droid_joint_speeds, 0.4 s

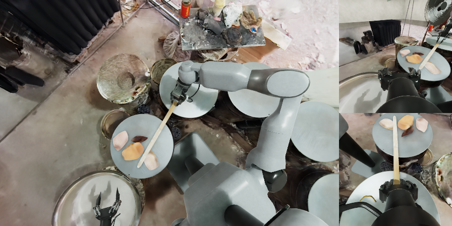R joints -120 -56 70 85 53 2 -62, 481 -124 825, -14 33 -93, 91 40 0, 26. L joints 137 -50 -110 -123 -56 32 47, 299 449 905, 75 -30 -59, -37 -93 0, 88. Camera 351 14 1675, 12 -10 -99, -59 -81 0

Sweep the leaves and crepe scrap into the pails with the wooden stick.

[0.04, -0.09, 0.07, -0.13, -0.04, 0.25, -0.26, 1.00, 0.00, 0.00, 0.00, 0.00, 0.00, 0.00, 0.00, 0.00]
